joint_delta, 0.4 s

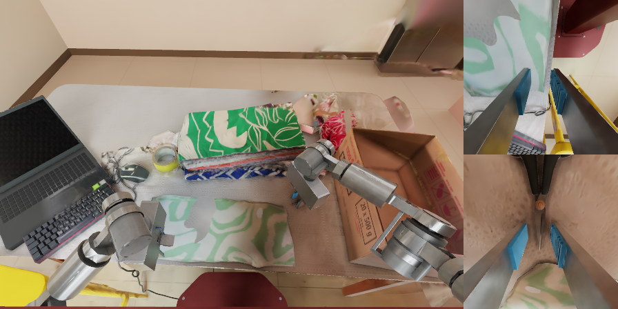R joints 146 -91 23 42 51 -79 -74, 419 -239 12, -1 0 -100, -92 -40 0, 30. L joints -90 -95 147 -118 4 123 37, 233 205 86, 1 0 -100, -100 2 -1, 25. Torso joints 257. Base. Head 0 53. Camera 59 -1 756, 61 0 -79, 0 -100 0

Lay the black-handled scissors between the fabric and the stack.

R503497499492503504497470 L500500500500500500500501 B500500500 E500500
